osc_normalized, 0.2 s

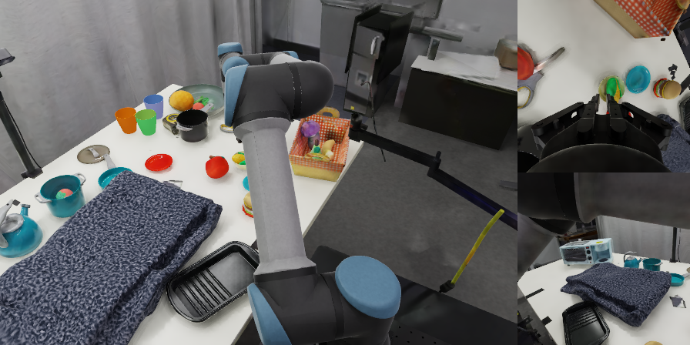R 581 -493 100, -19 16 -97, -67 70 24, 16. Camera -49 472 892, 38 -67 -64, -87 -50 0

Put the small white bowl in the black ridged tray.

[0.022, -0.040, -0.014, 0.030, -0.009, -0.001, 0.62]
